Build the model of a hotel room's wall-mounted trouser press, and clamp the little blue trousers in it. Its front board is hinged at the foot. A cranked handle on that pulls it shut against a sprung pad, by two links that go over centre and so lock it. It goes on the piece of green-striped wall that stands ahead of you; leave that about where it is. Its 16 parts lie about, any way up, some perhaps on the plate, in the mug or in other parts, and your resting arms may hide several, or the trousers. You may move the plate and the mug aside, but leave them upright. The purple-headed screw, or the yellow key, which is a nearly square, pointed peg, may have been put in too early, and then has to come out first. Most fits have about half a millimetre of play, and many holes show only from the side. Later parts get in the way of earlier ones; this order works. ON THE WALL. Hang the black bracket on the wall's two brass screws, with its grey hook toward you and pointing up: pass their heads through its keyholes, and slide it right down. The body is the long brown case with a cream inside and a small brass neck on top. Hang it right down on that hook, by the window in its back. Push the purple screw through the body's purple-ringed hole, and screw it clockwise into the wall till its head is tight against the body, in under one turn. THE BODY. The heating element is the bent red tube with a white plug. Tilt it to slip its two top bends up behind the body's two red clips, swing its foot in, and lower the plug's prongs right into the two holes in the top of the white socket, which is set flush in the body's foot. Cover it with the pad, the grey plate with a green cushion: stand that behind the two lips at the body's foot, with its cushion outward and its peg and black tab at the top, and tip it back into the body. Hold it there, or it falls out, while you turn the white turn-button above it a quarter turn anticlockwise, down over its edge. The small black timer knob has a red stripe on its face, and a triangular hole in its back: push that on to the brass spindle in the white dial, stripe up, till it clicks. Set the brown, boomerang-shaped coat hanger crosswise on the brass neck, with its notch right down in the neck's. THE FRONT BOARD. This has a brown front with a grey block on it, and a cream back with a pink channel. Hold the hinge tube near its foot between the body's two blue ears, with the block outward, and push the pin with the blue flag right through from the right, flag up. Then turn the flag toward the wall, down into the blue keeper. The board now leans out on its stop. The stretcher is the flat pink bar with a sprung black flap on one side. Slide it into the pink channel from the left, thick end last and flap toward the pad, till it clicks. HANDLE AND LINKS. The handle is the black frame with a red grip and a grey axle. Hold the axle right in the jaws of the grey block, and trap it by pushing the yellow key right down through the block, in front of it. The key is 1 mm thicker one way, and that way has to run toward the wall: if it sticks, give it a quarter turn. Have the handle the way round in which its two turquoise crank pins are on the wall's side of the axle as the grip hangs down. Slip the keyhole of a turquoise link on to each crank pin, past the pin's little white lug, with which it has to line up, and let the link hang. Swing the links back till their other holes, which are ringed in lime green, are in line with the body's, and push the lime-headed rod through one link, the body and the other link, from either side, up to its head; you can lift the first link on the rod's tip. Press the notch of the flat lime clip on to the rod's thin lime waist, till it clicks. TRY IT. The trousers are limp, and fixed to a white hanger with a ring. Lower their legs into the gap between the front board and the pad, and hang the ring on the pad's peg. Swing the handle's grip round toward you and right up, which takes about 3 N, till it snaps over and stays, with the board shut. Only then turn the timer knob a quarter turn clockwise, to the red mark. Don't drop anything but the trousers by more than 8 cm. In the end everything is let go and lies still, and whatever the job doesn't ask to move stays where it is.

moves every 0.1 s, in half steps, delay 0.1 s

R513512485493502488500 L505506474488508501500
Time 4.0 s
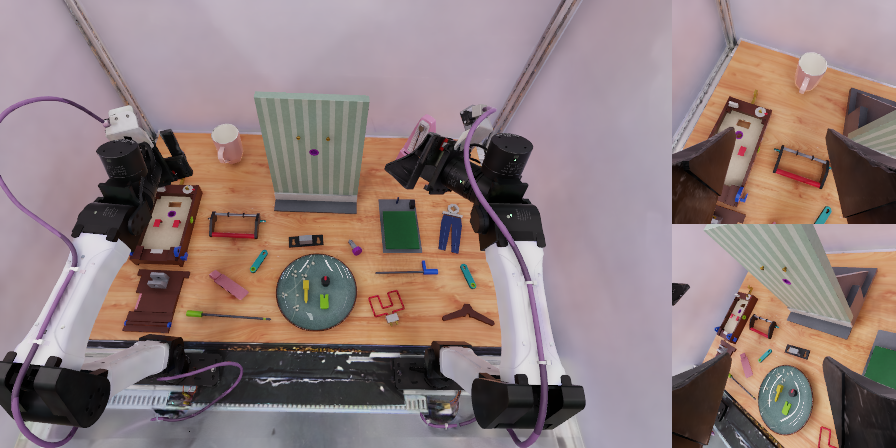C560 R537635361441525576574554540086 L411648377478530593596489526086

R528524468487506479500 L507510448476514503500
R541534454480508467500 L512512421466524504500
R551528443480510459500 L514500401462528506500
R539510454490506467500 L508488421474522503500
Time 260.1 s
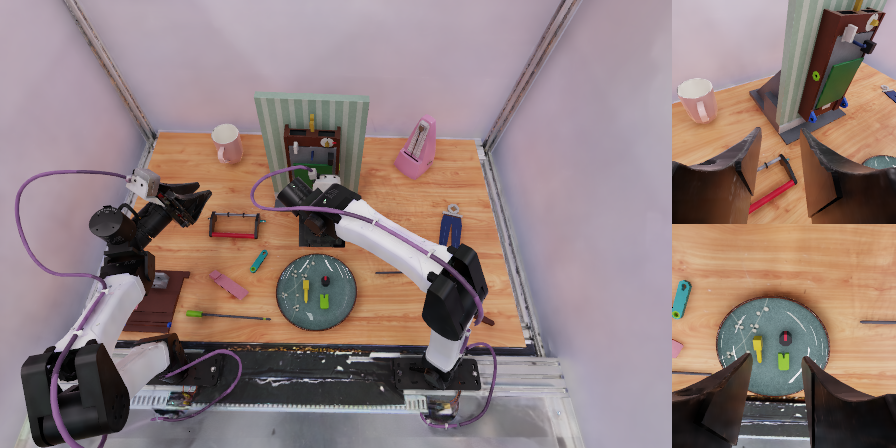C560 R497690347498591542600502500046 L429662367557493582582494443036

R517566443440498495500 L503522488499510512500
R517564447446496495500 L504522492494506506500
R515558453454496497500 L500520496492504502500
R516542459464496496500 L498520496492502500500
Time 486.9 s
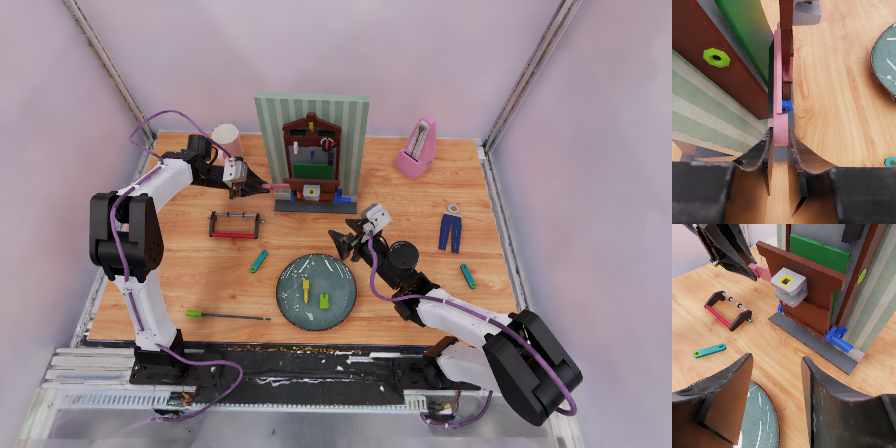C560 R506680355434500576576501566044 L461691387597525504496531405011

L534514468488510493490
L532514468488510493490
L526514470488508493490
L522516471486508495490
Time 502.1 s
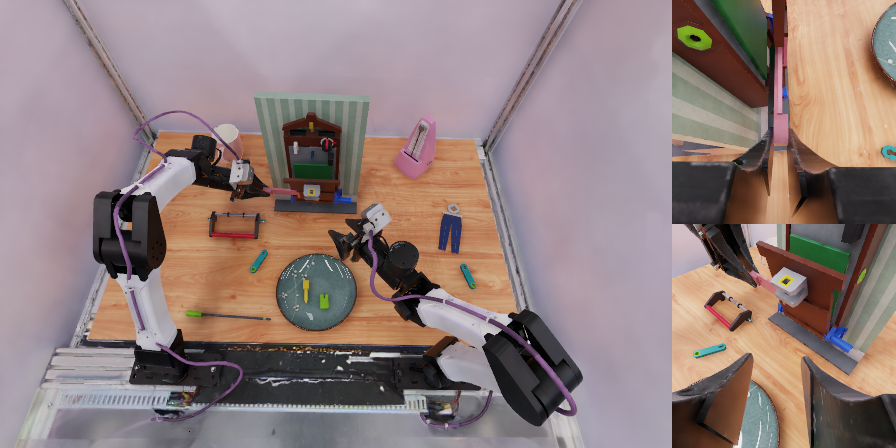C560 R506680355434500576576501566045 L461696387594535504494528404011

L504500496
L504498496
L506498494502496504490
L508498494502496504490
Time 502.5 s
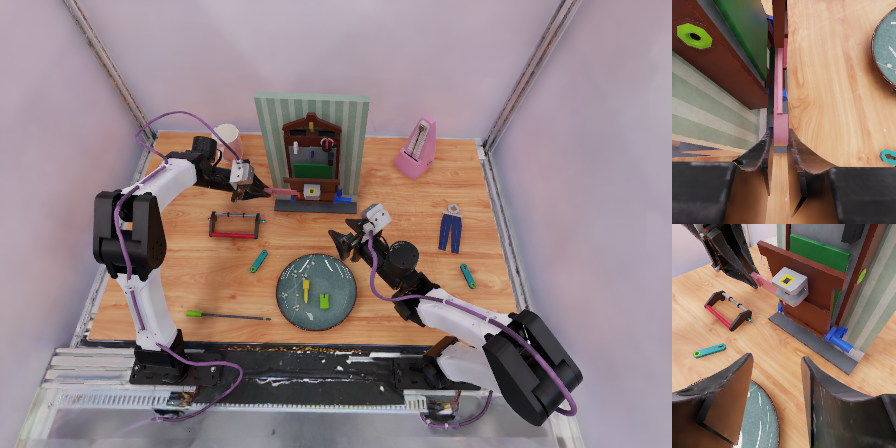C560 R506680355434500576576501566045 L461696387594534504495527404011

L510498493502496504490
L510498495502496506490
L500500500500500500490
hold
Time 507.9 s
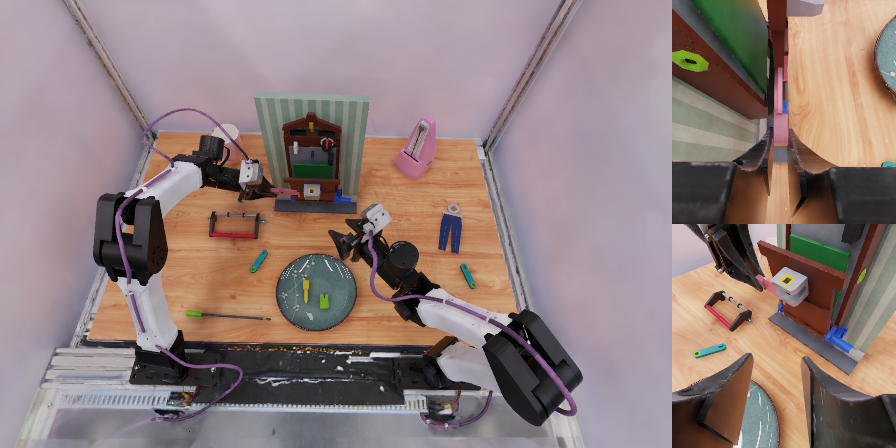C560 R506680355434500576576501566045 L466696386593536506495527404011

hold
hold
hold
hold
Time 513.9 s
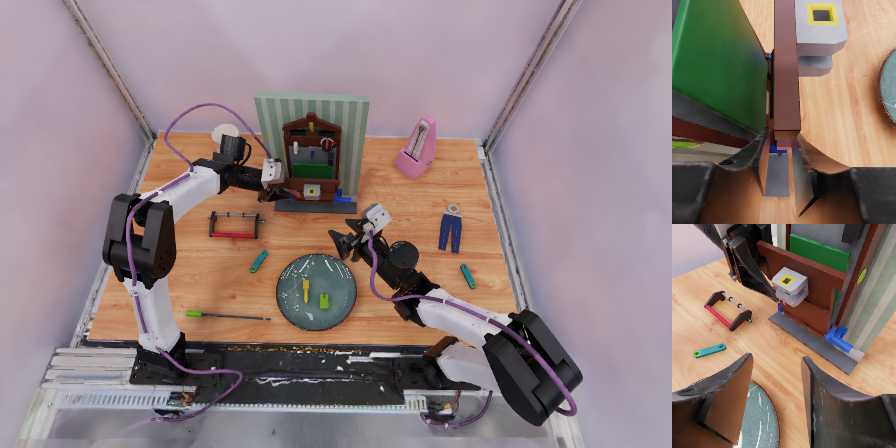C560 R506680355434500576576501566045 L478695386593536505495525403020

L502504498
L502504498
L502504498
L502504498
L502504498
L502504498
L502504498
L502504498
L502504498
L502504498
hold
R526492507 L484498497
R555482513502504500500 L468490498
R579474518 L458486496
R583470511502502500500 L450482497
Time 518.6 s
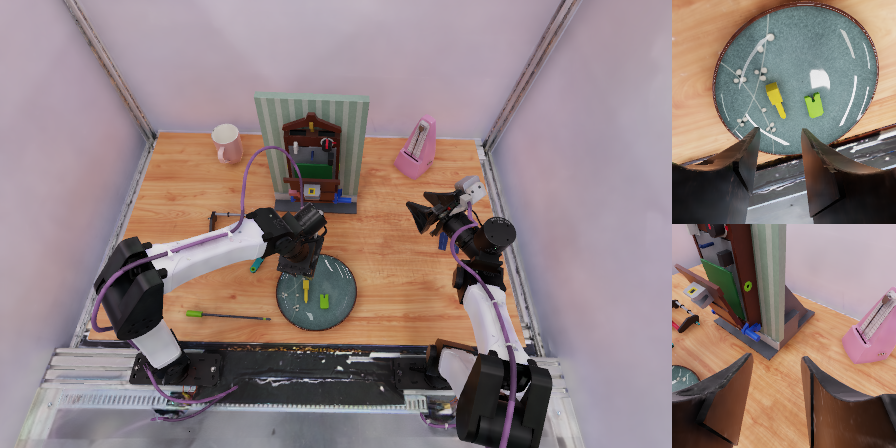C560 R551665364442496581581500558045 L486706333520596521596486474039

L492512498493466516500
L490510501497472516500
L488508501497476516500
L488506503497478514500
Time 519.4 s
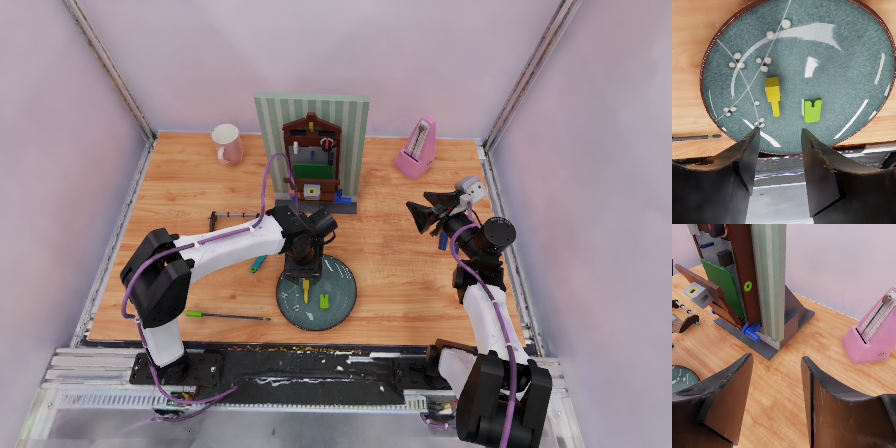C560 R551665364442496581581500558045 L488712331508599512600493496039

L488498501501488510500
L486494503503492510500
L486492505504494508500
L488492505504496508500
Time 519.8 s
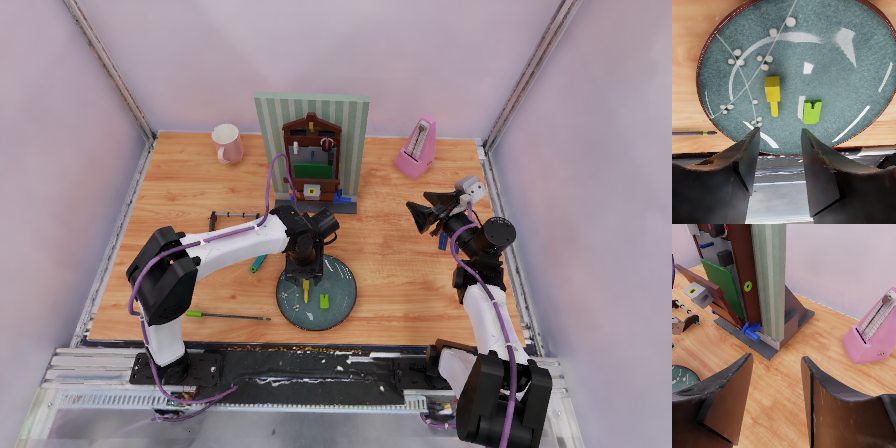C560 R551665364442496581581500558045 L488713331506599510600494500039

L486494505506496508500
L488494507506498508500
L490494507506498506500
L494494506506500504500
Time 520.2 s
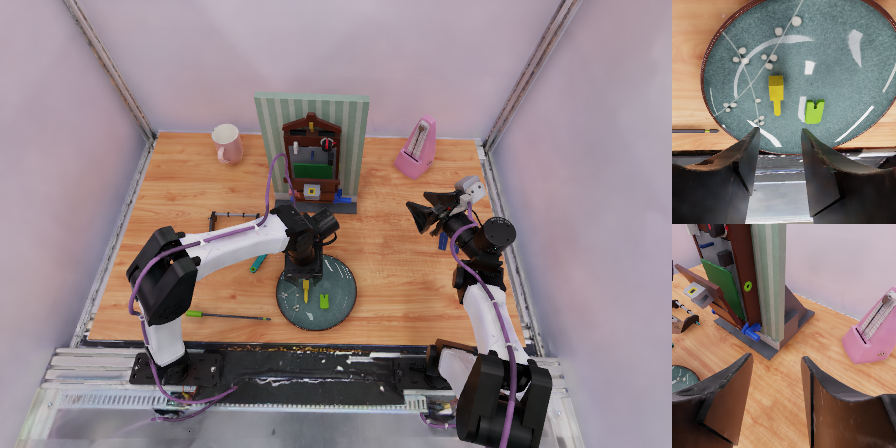C560 R551665364442496581581500558045 L487712331504599510600496501039

L496496504
L498498502
hold
hold
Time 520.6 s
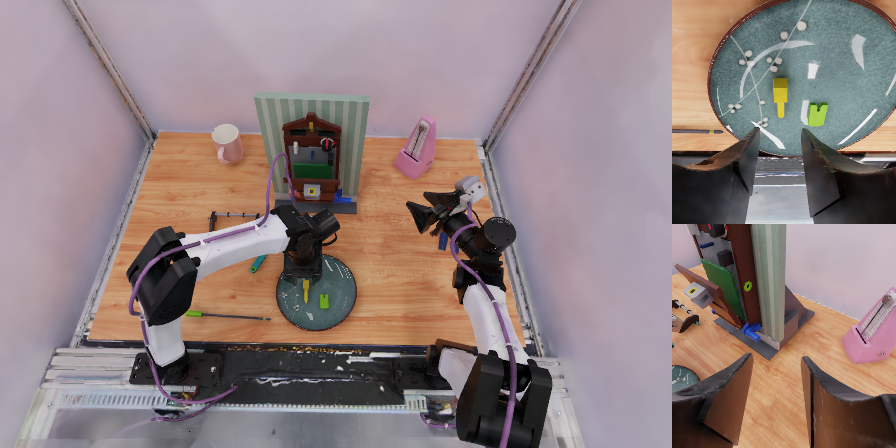C560 R551665364442496581581500558045 L486712331502599512600498502039

hold
L500518504500498500500
L498536508
L498550508
L494558508
L494560508498496502500
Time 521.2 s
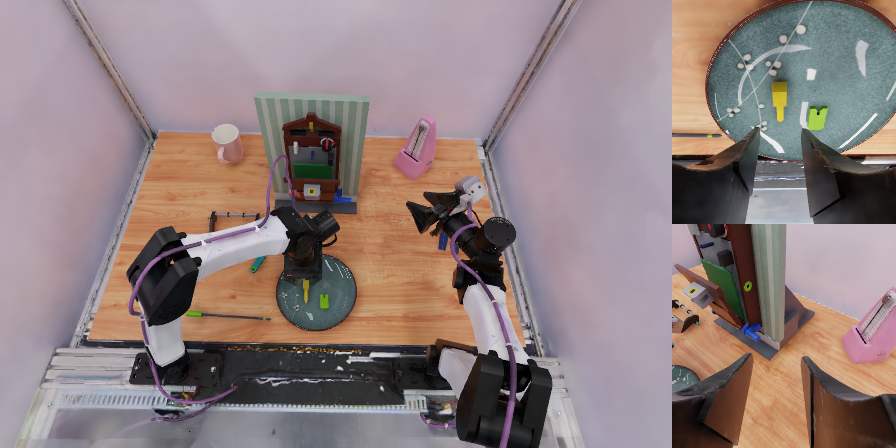C560 R551665364442496581581500558045 L487714332502599513600497502039

L496556508
L494544508
L494540508
L494538506
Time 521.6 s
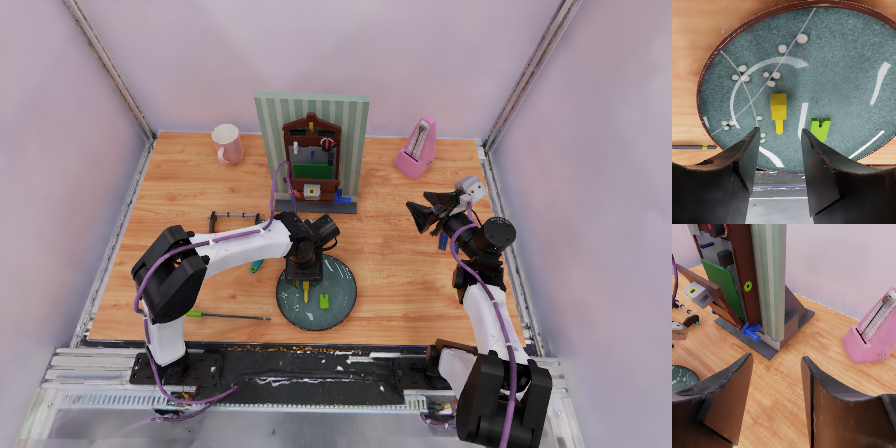C560 R551665364442496581581500559045 L487719332503599513600497502039

L490544507
L488546505496498504500
L488546505496498504500
L488538505496498504500
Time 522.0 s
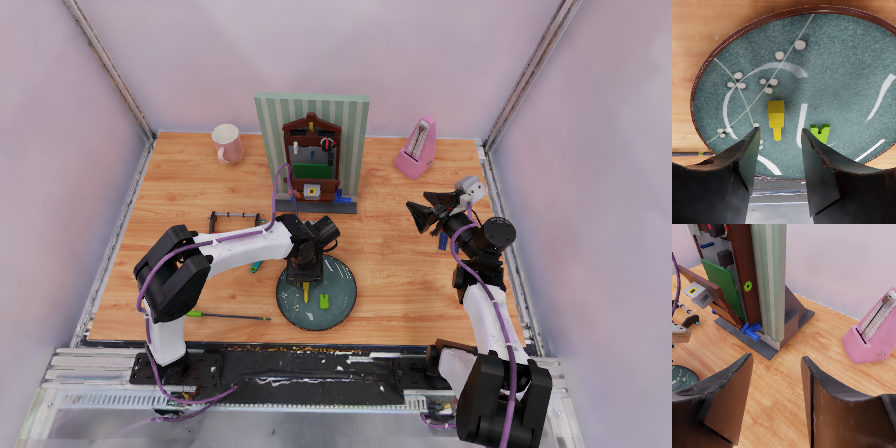C560 R551665364442496581581500559045 L487721332503599513600497502039

L488530505
L488526505
L488526503496498504500
L486526503496498504500
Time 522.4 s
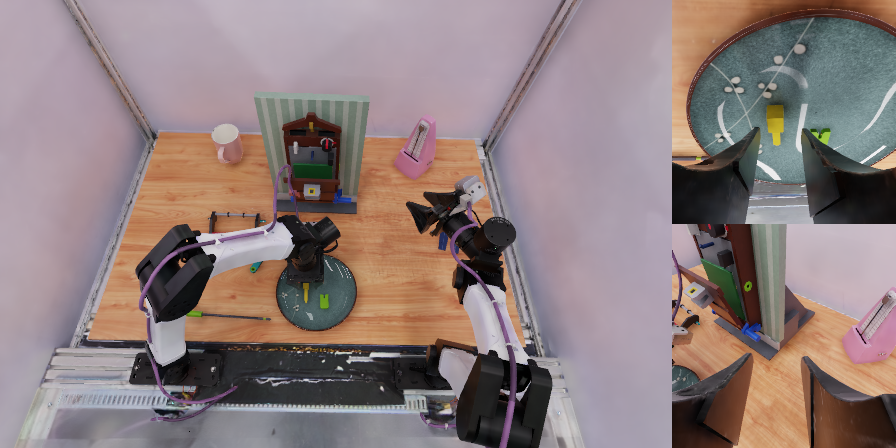C560 R551665364442496581581500559045 L488722332503599513600497502039

L486526503496498504500
L488524503
L492514500
L498504500
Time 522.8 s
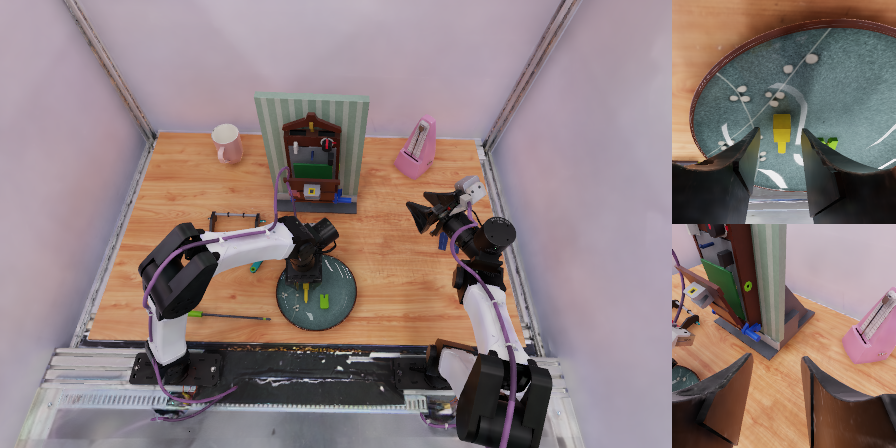C560 R551665364442496581581500559045 L486725333501599512600499503039

hold
hold
hold
L500498498500500500461
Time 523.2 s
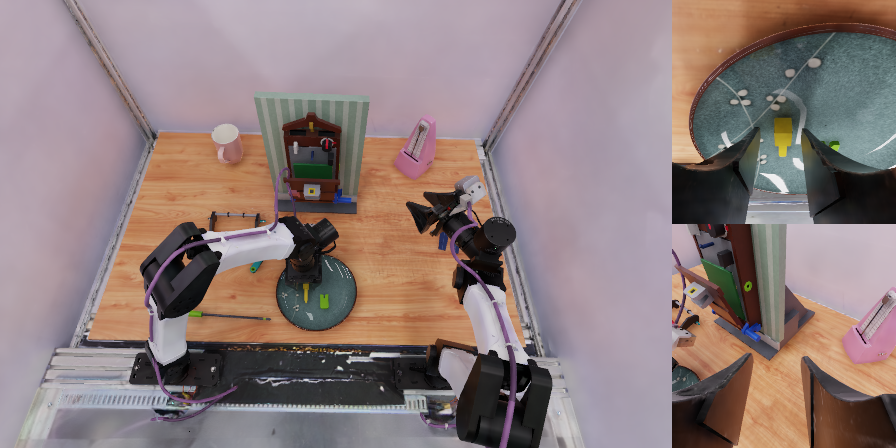C560 R551665364442496581581500559045 L486726333501599512600499503039

L500498498500500500461
L500498498500500500474
L500496500500500500486
L502496500500500500486
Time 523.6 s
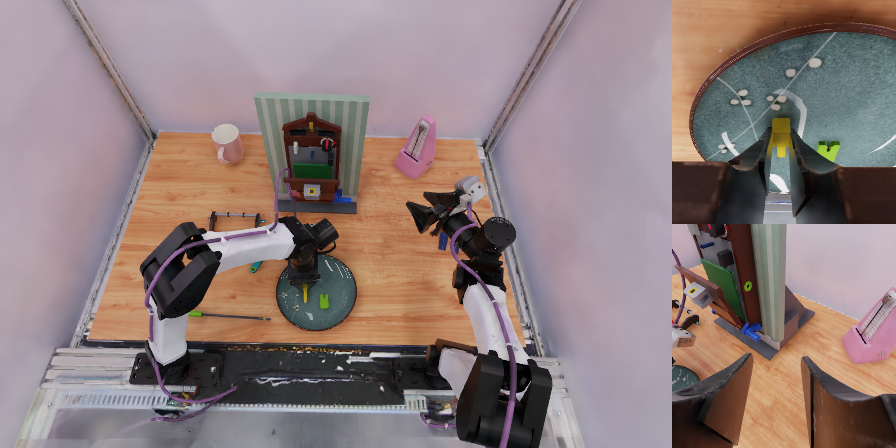C560 R551665364442496581581500559045 L486726333501599512600499503014

L502496500500500500486
hold
hold
L502498500
L504498502
L504498502
L504498502
L504498502
L504498502
L502498502
L502498502
L502496502
L502498502
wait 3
L502476500
L500456500
L500438498
L494426494
L472420494506502504490
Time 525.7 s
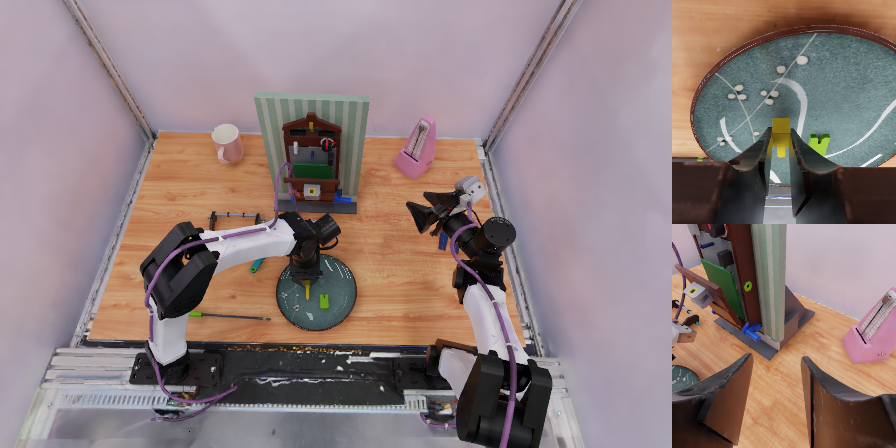C560 R551665364442496581581500559045 L487722334501599512600498503014

L450416495514502507490
L424424502517502511490
L406438509517502517490
L397460512511502521490
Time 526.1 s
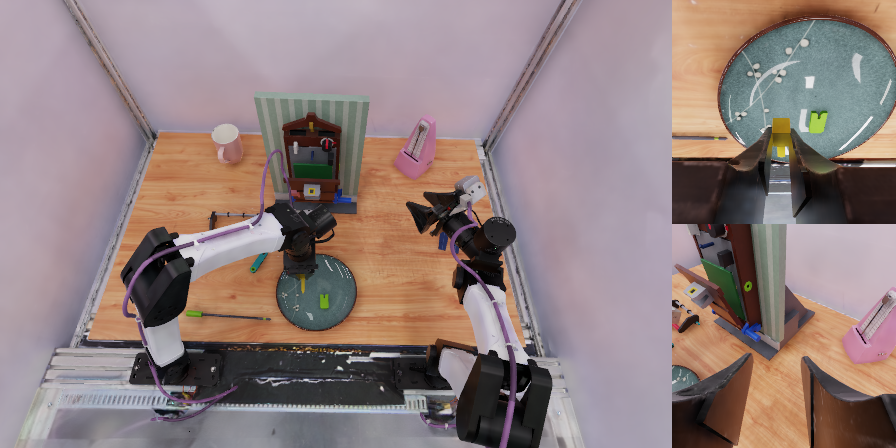C560 R551665364442496581581500559045 L484709335502598519600497503015

L387490516501500526490
L387510520493500524490
L389518520489500523490
L389526516487502517490
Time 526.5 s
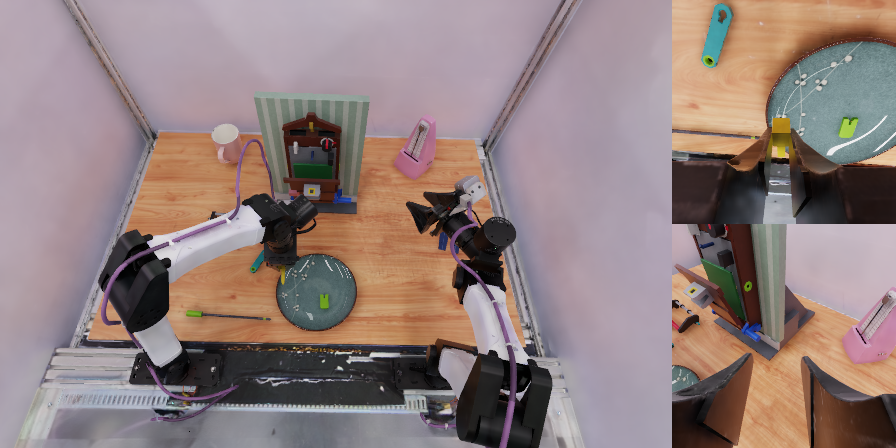C560 R551665364442496581581500559045 L471707339494598521600505505015

L393528512487506511490
L396530508486508507490
L404528507490510499490
L412528507494514492490
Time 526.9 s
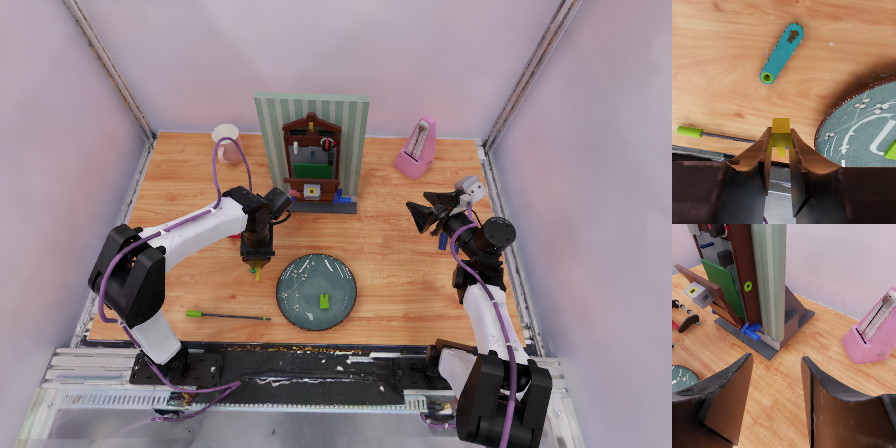C560 R551665364442496581581500559045 L454711343486598513599513506015

L416528505493516488490
L418528505497518486490
L420528507501518482490
L424528502503518482490
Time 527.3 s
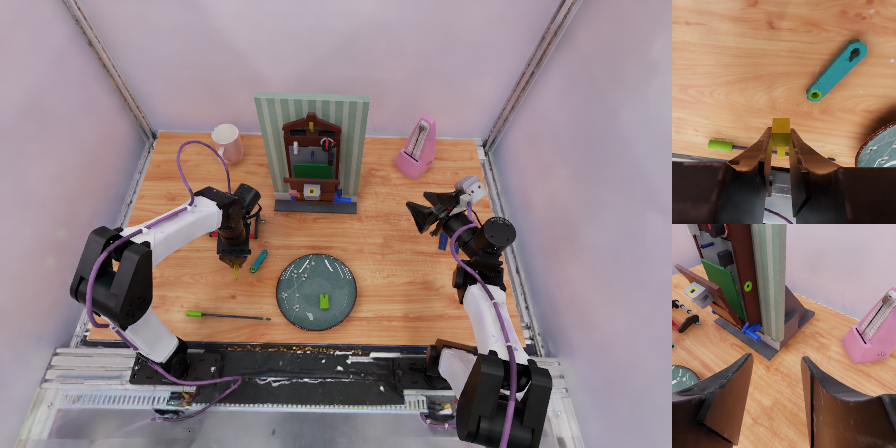C560 R551665364442496581581500559045 L440716344490599510599510503015

L452518503503516486490
L464518506505514486490
L472522506507510488490
L470526500505506488490
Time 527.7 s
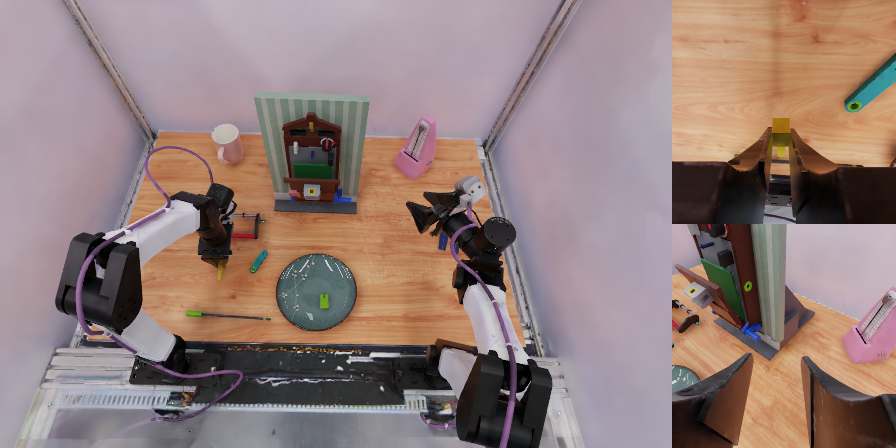C560 R551665364442496581581500559045 L430718345495599511600505500015

L470522500505504490490
L486518503506504492490
L498520500506506494490
L504516496504504494490
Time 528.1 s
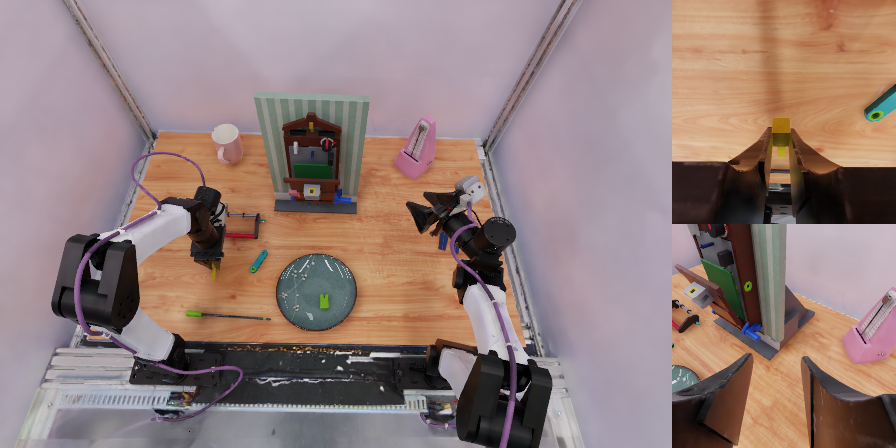C560 R551665364442496581581500559045 L425722346498599512600503500015

L504520494502504494490
L504520494
L504522494
L502524492
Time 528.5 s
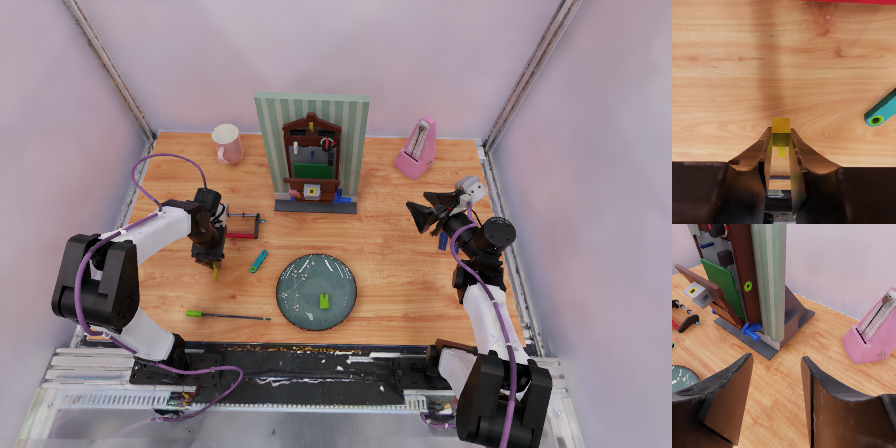C560 R551665364442496581581500559045 L426723346499599514600502498015

L501528490
L501530490
L501526488
L501524488494500496490
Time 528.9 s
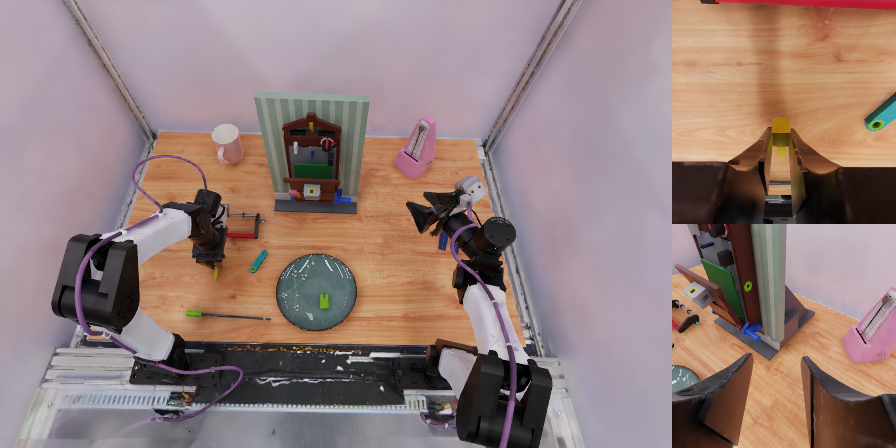C560 R551665364442496581581500559045 L426724347499599516600501498015

L499522486494500498490
L499520484494500498490
L499520486494500496490
L501520486494500496490
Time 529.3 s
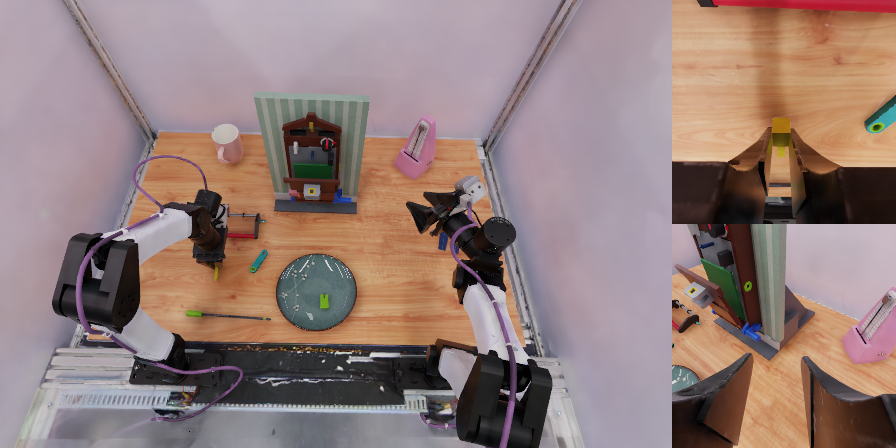C560 R551665364442496581581500559045 L426725347499599516600501498015

L499518486494500498490
L499512490
L500504496
hold
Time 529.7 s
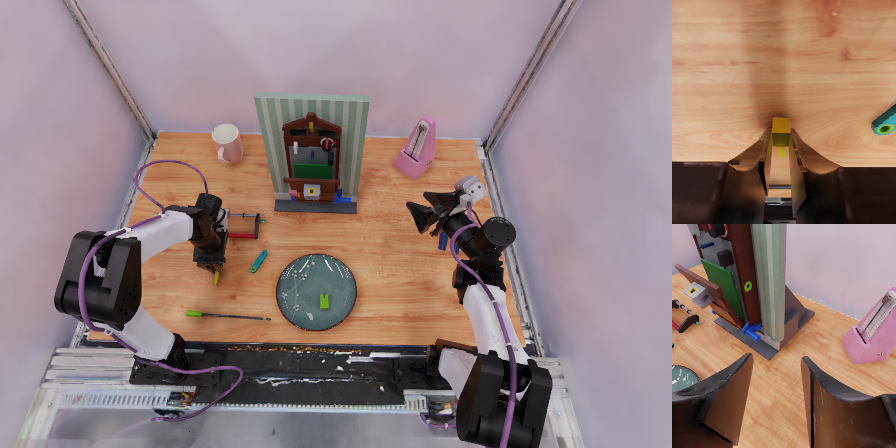C560 R551665364442496581581500559045 L426727345500599513600501498015

hold
hold
L500498500500500500515
L502496500500500500515
L502496500500500500514
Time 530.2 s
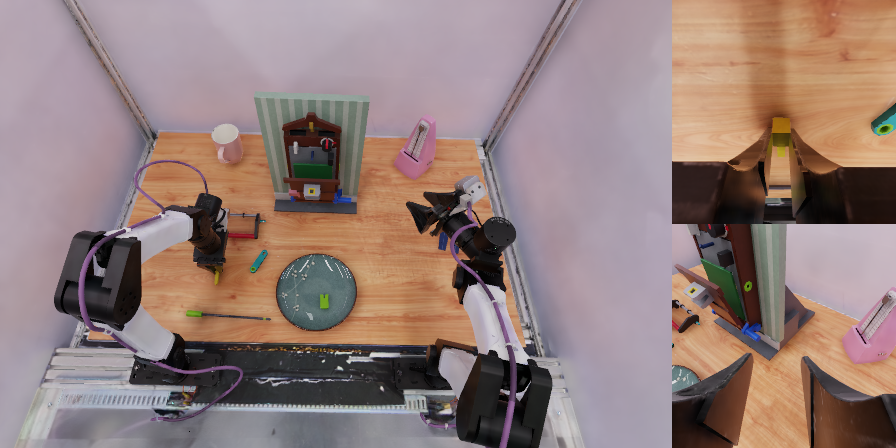C560 R551665364442496581581500559045 L426727345500599513600500498021

hold
hold
hold
hold
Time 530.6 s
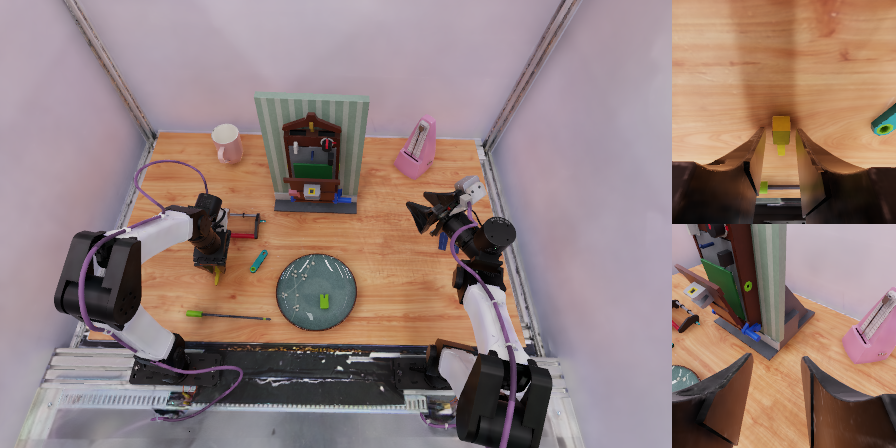C560 R551665364442496581581500559045 L426727345500599513600500498029

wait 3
L502480498
L502462498
L502446498
L504432502
L504426504504502498510
L504428502502502500510
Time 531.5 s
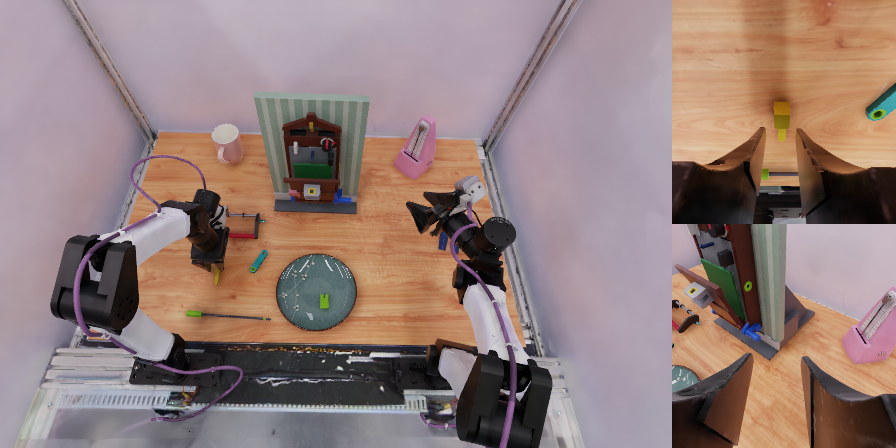C560 R551665364442496581581500559045 L426721345500599512600500498030

L502448500500502500508
L502468496
L500482494
L502486496
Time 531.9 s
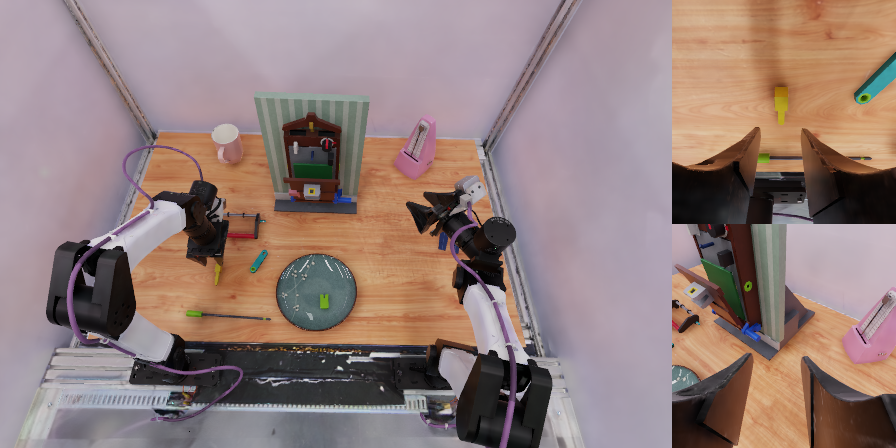C560 R551665364442496581581500559045 L426715345500599512600500498038

L502486502
L502488506
L502490506
L502494506
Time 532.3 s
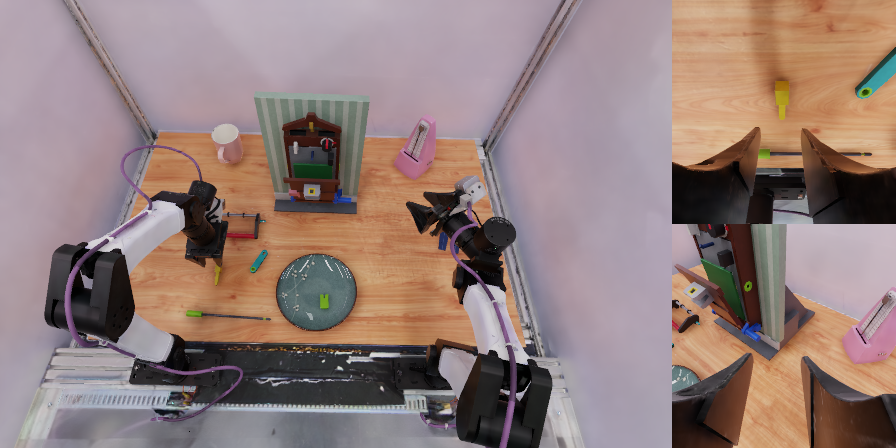C560 R551665364442496581581500559045 L426714345500599512600500498038

L502498504
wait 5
L498522502
L498540504
L500542504
